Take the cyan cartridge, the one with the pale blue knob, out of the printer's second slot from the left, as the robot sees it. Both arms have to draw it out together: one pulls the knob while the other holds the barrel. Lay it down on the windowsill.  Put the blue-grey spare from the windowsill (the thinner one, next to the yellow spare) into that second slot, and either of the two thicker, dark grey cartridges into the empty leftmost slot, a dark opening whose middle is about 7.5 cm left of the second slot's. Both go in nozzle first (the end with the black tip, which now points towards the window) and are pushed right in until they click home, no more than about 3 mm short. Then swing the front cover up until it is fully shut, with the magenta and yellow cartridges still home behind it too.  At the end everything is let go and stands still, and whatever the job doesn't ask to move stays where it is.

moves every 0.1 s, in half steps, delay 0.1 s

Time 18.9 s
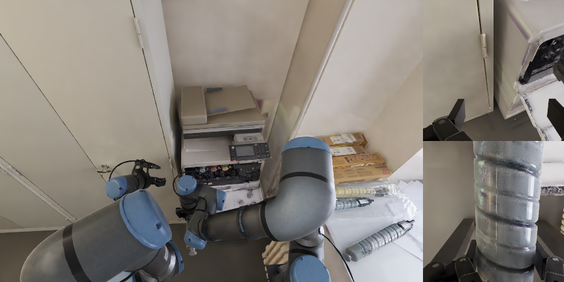C546 R476747351500600500600500510059 L431715391521574564595500469088

hold
hold
hold
R497500511 L500500500500502500470
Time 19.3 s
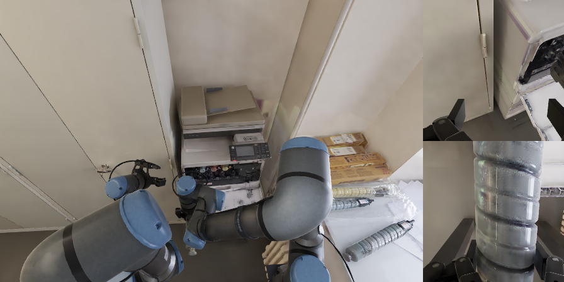C546 R476746351500600500599500510059 L431715391521574564595500469088

R496500524 L500500500500502500470
R496500534 L498500500500500500471
R498500533 L498498500500500500487
R498500532
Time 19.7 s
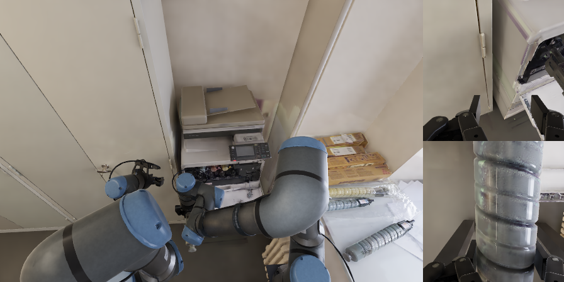C546 R475746356500600500599500510059 L431715391521574563595500469058

R498500532
R498500533
R498500532
R498500532
